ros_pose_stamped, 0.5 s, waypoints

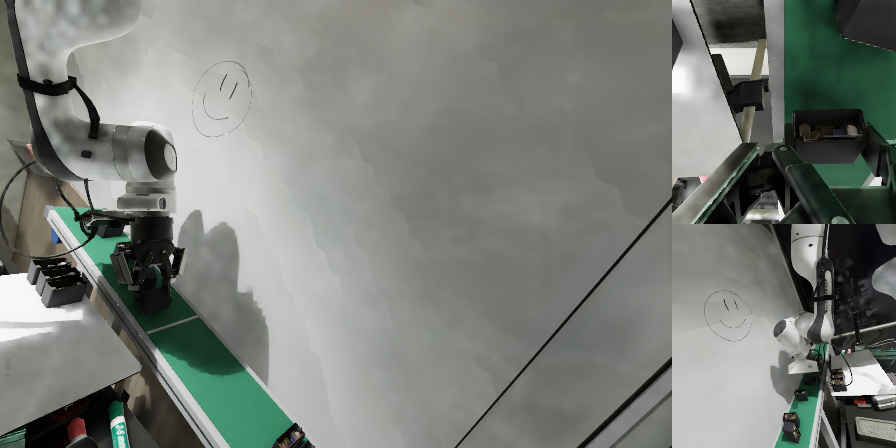R 443 -7 82, -3 -52 -86, 100 -5 -1, 50. Camera 92 -425 511, 91 34 -23, 41 -79 45
pose: {position: {x: 0.4430, y: -0.0070, z: 0.0822}, orientation: {x: 0.696, y: 0.666, z: -0.196, w: 0.184}}
gripper: {position: 0.0503}

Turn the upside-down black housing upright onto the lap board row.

pose: {position: {x: 0.4090, y: -0.0032, z: 0.1005}, orientation: {x: 0.716, y: 0.693, z: 0.046, w: -0.065}}
gripper: {position: 0.0106}
